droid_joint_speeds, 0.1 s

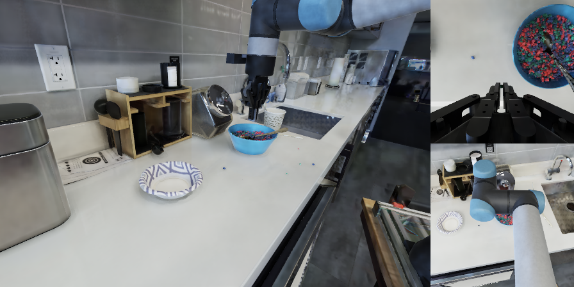R joints -207 -89 103 -104 -90 -12, 494 -102 316, 0 0 -100, -27 -96 0, 5. Camera 363 477 476, 36 -84 -41, -91 -41 5

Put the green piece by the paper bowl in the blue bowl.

[0.05, 0.00, 0.04, -0.04, 0.00, 0.04, 1.00]
